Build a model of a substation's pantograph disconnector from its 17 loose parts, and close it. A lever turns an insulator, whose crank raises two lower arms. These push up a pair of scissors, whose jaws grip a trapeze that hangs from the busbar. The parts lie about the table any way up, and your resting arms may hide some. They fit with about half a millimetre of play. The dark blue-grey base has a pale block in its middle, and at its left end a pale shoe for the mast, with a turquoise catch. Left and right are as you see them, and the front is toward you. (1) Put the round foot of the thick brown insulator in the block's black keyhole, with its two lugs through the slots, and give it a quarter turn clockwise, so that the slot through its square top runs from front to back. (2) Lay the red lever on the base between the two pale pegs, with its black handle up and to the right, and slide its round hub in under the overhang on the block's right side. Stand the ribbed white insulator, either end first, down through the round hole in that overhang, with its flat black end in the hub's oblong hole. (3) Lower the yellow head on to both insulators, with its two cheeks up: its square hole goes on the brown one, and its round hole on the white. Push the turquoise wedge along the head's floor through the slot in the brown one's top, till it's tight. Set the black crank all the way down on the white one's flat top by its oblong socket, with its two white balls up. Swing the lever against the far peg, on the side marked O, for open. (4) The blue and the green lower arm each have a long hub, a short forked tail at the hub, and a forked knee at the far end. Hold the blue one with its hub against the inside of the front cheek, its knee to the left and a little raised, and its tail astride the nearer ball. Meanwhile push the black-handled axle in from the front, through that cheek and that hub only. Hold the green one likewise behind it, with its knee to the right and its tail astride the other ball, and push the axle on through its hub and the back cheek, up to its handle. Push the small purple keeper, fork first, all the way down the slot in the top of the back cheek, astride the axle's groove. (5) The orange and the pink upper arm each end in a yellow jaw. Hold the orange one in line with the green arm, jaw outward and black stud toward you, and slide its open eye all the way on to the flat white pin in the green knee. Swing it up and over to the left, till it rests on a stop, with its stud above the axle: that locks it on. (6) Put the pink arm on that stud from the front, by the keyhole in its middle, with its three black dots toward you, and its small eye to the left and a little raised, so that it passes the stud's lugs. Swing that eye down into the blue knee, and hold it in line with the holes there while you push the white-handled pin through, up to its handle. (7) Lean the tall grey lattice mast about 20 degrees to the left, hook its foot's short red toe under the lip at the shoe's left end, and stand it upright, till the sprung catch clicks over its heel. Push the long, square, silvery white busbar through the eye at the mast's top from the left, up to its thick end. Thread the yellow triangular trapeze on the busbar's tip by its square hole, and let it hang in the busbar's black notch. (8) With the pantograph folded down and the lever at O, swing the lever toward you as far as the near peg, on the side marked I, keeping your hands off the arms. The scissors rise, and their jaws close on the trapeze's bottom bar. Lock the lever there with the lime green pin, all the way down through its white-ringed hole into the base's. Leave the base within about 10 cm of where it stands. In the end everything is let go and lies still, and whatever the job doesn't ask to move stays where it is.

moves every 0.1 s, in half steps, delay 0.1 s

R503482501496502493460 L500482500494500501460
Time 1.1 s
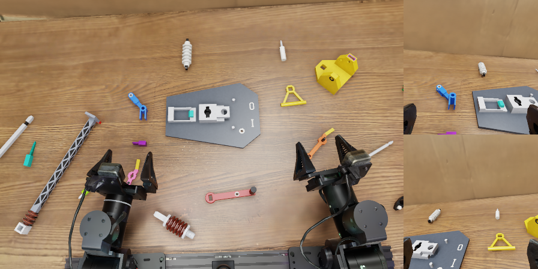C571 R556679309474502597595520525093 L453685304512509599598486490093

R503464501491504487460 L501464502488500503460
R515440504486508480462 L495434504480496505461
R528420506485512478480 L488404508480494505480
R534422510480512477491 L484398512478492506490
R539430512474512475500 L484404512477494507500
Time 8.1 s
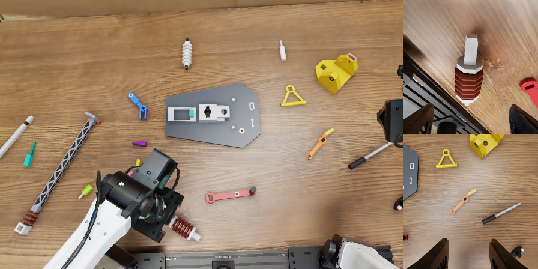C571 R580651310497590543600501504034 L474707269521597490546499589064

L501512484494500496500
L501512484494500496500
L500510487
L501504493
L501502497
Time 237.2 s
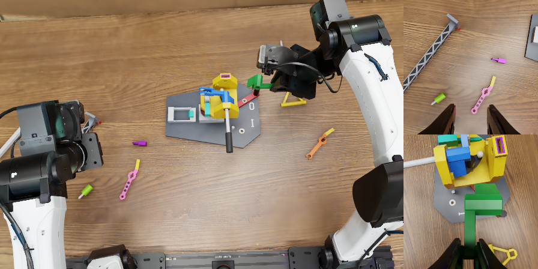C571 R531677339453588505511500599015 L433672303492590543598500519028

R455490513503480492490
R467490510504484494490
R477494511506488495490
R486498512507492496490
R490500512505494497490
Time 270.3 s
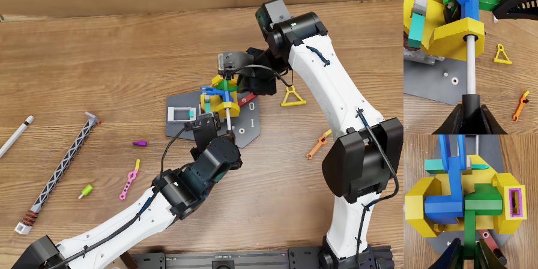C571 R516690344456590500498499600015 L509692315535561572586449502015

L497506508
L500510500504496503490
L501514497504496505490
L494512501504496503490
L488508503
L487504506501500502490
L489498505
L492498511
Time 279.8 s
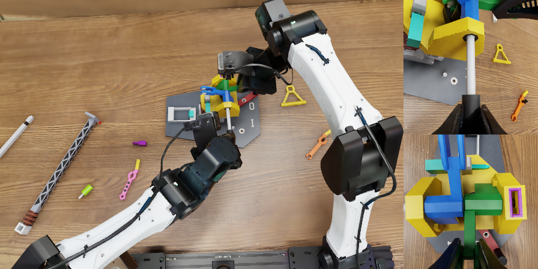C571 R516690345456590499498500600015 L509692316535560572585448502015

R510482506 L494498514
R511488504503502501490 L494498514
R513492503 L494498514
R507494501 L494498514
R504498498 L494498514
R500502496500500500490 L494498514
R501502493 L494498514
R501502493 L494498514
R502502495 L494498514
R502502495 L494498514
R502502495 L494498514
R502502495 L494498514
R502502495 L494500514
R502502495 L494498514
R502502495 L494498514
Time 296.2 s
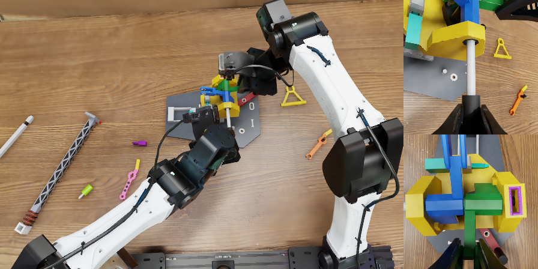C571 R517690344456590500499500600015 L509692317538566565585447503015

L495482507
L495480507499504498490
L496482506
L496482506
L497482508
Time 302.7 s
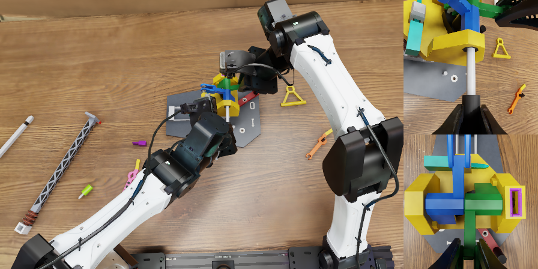C571 R517690345456590501500499600015 L508690320540568561585448503015

R497500495 L501496529
R497500495 L501496529
R497500495 L501496529
R497500495 L501496529
R497500495 L501496529
R497500495 L501496529
R497500495 L501496529
R497500495 L501496529
R497500495 L499500512
R497500495 L499506498503498501490
R497500495 L498506496
R497500495 L496506497
R497500495 L495508498504496500490
R500500496 L496508495506496499490
R500500496 L495510494506496499490
R500500496 L495506503506498499490
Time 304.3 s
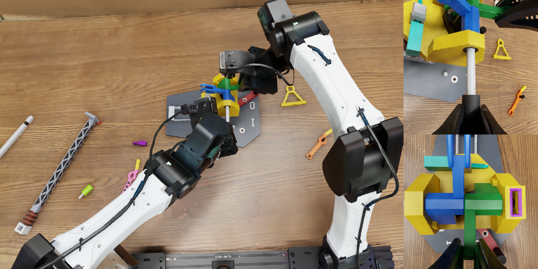C571 R517690345456590501499499600015 L508690320539568562585448503015

R500500496 L495502509
R500500496 L497500513
R498500496 L500500513
R498500496 L499500516
R498500496 L500500518
R498500496 L500500522
R498500496 L499500525
R498500496 L500500527
R498500496 L500500531
R498500496 L501500533
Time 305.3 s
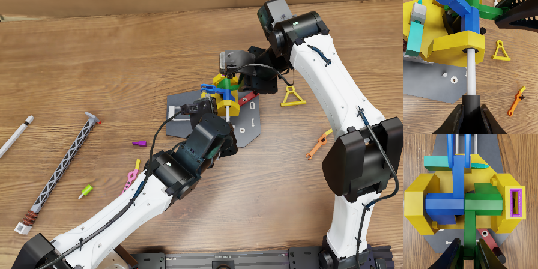C571 R517690345456590501499499600015 L508690320539567563585447503015

R500500496 L500500531
R498500496 L502500530506498499490
R498500496 L501500529
R498500496 L500500527
R498500496 L502500526
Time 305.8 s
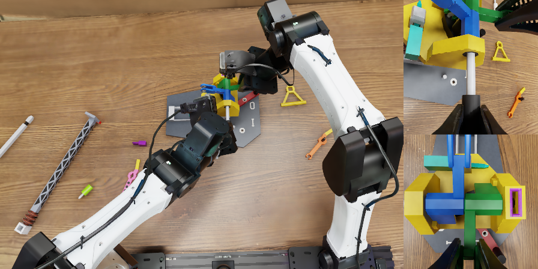C571 R517690345456590501499499600015 L508690321540567563585447503015

R498500496 L501500524
R498500496 L501500524
R500500496 L501500524
R500500496 L501500524
R498500496 L501500524
R498500496 L501500524
R498500496 L501500524
R498500496 L501500524
R500500496498500501514 L498504510
R498500496498500501513 L498508496503498501490
R498498496498500501510 L498508496
R500494504 L497510495504500500490
R500494504 L497510495
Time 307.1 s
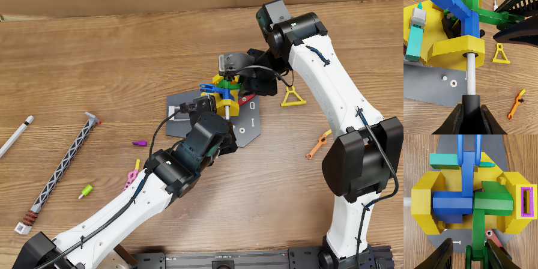C571 R517691344457590499498500600028 L508690321539566564585447504015

R500494504 L496514493507498501490
R498494505 L496514491507498501490
R500494504 L495514498505498502490
R500494504 L494512505
R500494504 L496508511505500502490
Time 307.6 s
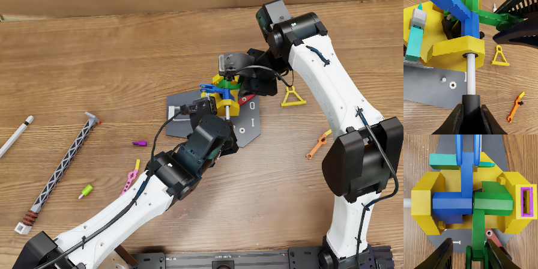C571 R517691344457590499498500600028 L508690321539565566584446504015

R499494503 L500504513505502502490
R499494503 L501504511505502502490
R499494503 L501504515505502502490
R499496503 L500504518505502502490
R499496503 L502506521505502502490
R499496503 L501506524505502502490
R499496503 L502506526
R499496503 L502504528
L502506526
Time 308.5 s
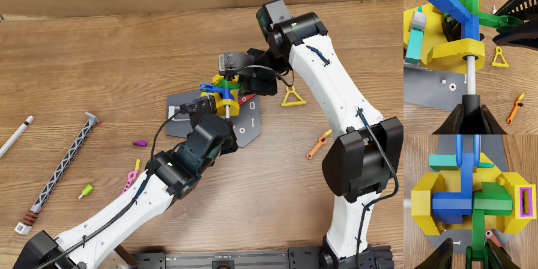C571 R517690344457590499498500600028 L508690322539564566584446504015

L502504521
L503504519
L504504518
L503504516
L503504516
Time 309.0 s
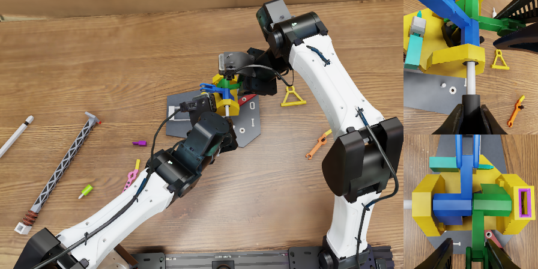C571 R517690344456590499498500600028 L508690324538564567584446503015

L503504512
L503502505
hold
L504502498
L504502498
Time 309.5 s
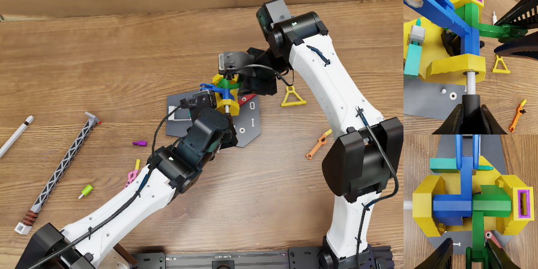C571 R516690344456590499498500600028 L508690326538563568584447503015

L504502498
L504502498
L504502498
L504502498
L504502498
L504502498
L503502496
R508484512504498498500 L503502501
R512468525506498499500 L500502504
R521450521507502501500 L499502507500500500490
R534450515504508500500 L499502507
R535468507502508499500 L499502507
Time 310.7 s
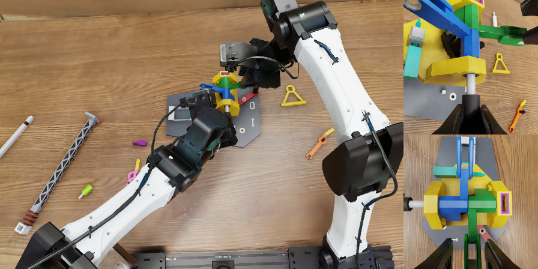C571 R519680345455589502500498600028 L508690326538563567584446503015

R541472493500520500500 L498502510
R552474474496534497500 L498502514503498501490
R564470462496546497500 L499502516
R569468464501552497500 L500502509
R571482467499556498500 L499502507
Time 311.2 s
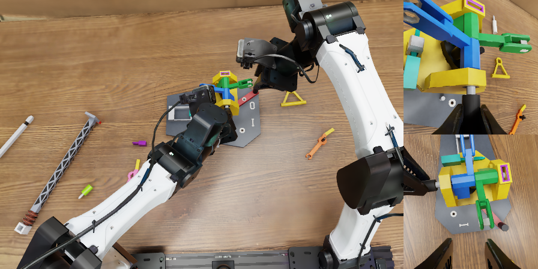C571 R527673340455589509519499598028 L508690329538562569584446503015

R573496471496556497500 L500502509
R573504471496556497500 L500502509
R574508470496556495500 L500504509
R574508468496556495500 L499502507
R574510468496556497500 L498502505
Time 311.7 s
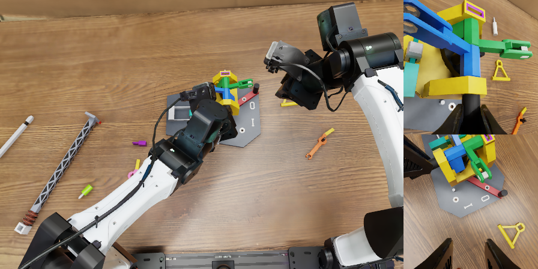C571 R538670333459589522547499588028 L508690331538562569584446503015

R574512470498556496500 L497502504
R575516467496556497500 L499502503
R575516467496556497500
R575518467496556497500 L499502503
R574518468497556495500 L499502503
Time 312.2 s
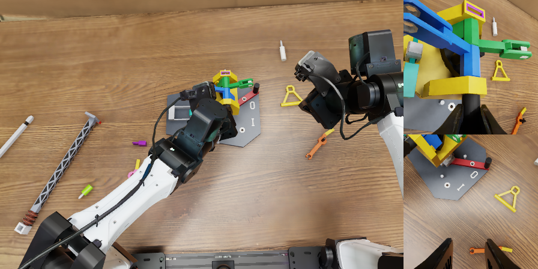C571 R551670324469588535575501566028 L508690331538562568584446503015

R572520469497556495500 L499502503
R572520469498556496500 L499502503
R574520468496556497500 L499502503
R571520467496556495500 L499502503
R566522467496554495500
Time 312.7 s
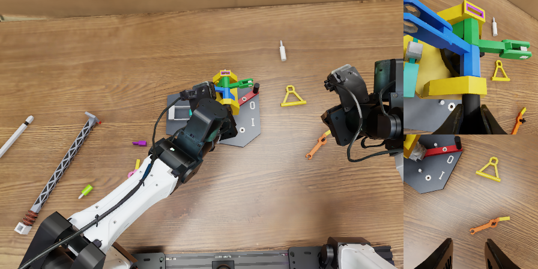C571 R562670318480588543591501541028 L508690331538562568584446503015

R550522475496540495500 L499502503
R549522478494538496500 L499502503
R548522479494538496500 L499502503
R547522477493538495500 L499502503
R536518482495528494500 L499502503
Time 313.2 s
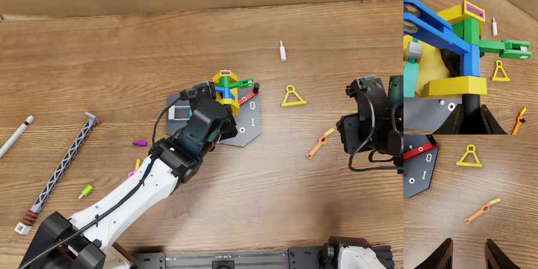C571 R569671313490588546599503517028 L508690331538562568584446503015

R535518485495528494500 L499502503
R536518487496528495500 L499502503
R535518485496528495500 L499502503
R535516485496528495500 L499502503
R533516486493526495500 L499504503
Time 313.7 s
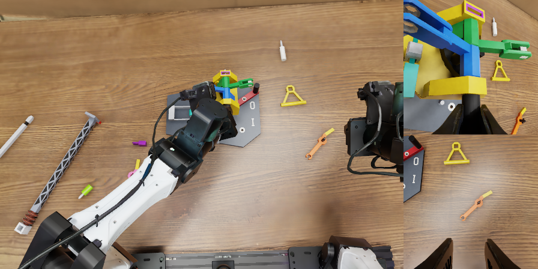C571 R572670311495588547600503505028 L508690331538562569584446503015

R526514489493524495500 L499502503
R520510495495524494500 L499502503
R517508498497518495500 L499502503
R515506499499512494500 L499504503
R513506500499508494500 L499502503
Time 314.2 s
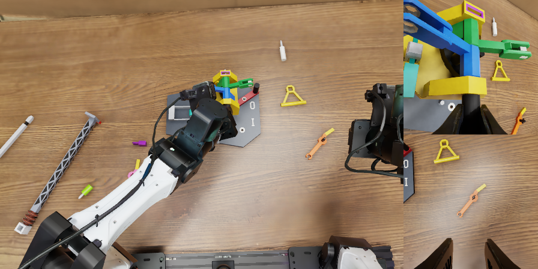C571 R574671309499589545600504493028 L508690331538562569584446503015

R512506501498506492500 L499502503
R512508501498504492500 L499504503
R512506501498504492500 L499504503
R509506500499502494500 L499502503
R505506502 L498504501
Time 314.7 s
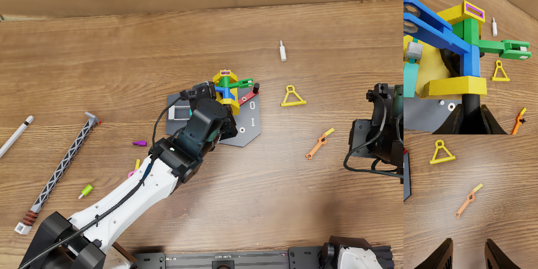C571 R575671309502589545600502491028 L508690331538562569584446503015

R503506501 L499504503
R500506500 L499504503
R500506500 L499504503
R500504500 L498504501
L498502501
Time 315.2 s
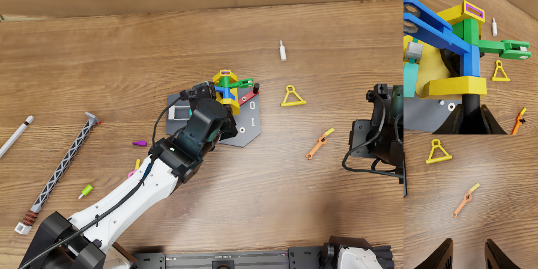C571 R575672309504590544600501490028 L508690331538562569584446503015

L499504503
L499504503
L498504501
L498502501501500502514
L498502501501500502513
L490500480499500503510
L478528442488502508500
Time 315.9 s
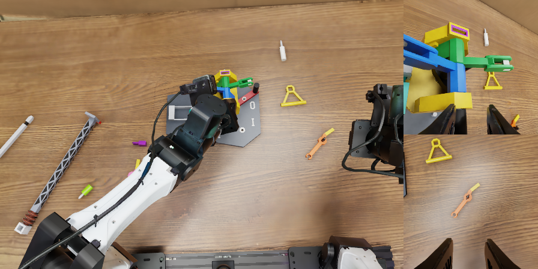C571 R575672309504590544600501490028 L509683335540555574582443498028

L451556417483500520500
L437568408484498526500
L428606413485496538500
L442624432480496537500
L457636450474496533500
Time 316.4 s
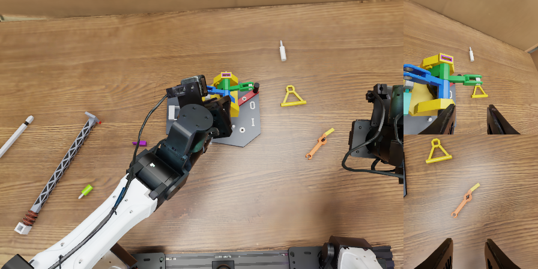C571 R575672309504590544600501490028 L504670328539545580583444491028

L450644449478494537500
L456640446476496534500
L461632448474496528500
L455644458478494533500
L459642458477494531500
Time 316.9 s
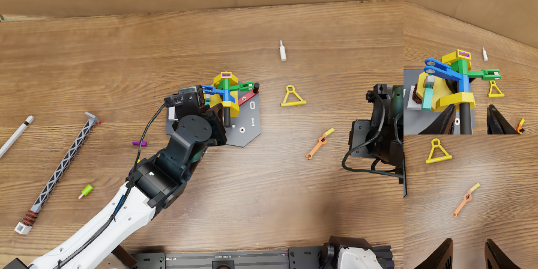C571 R575672309504590544600501490028 L500674327533545583588452491028

L462642454472496529500
L456654455477494536500
L458650456476496532500
L459652453469496533500
L466636454468498527500
